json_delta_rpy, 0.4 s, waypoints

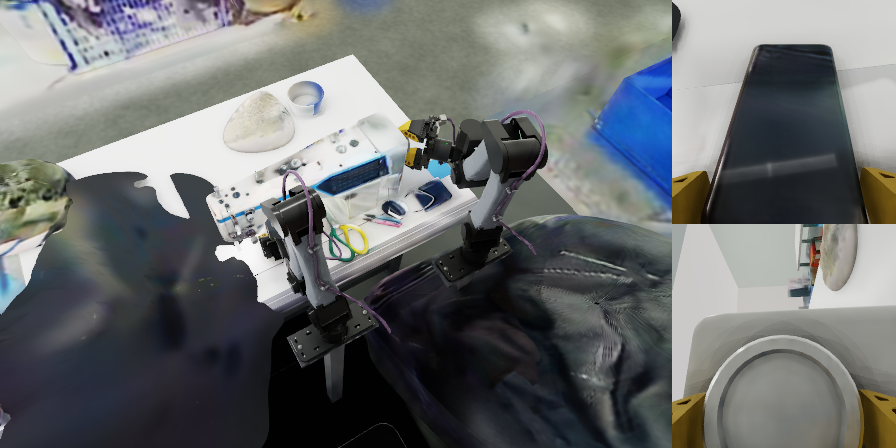R 325 -173 168, 72 69 -2, -3 0 -100, 77. L 316 196 12, 88 -12 -46, -13 -99 0, 80. Camera -317 379 1100, 46 -25 -85, -48 -88 0

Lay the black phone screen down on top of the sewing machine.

{"right": {"position": {"x": 1.1, "y": 0.6, "z": 3.1}, "rotation": {"roll": 0.2, "pitch": -0.8, "yaw": -1.5}, "grip": 1.00}, "left": {"position": {"x": -22.8, "y": 0.9, "z": 8.2}, "rotation": {"roll": 0.2, "pitch": 1.4, "yaw": -0.5}, "grip": 0.70}}
